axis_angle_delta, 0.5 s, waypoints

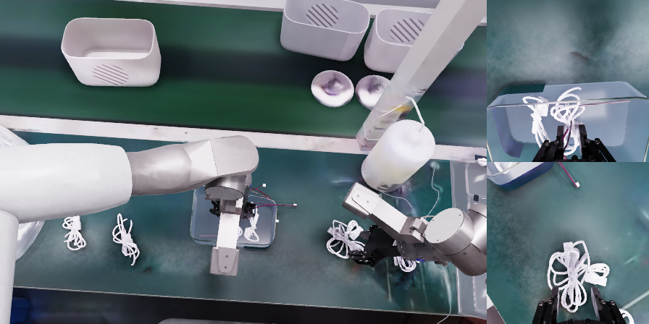R 358 -247 40, 15 30 -94, 84 -54 -4, 42. L 405 18 27, 0 0 -100, 4 100 0, 18. Camera 160 10 868, 40 -1 -91, 6 -100 3

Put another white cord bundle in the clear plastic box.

right position: 0.1 0.3 -0.4; rotation: -0.64 -0.48 -0.61 0.8; gripper: 4.3
left position: -0.1 -0.8 -0.3; rotation: 0.09 -0.15 0.98 0.4; gripper: 0.4
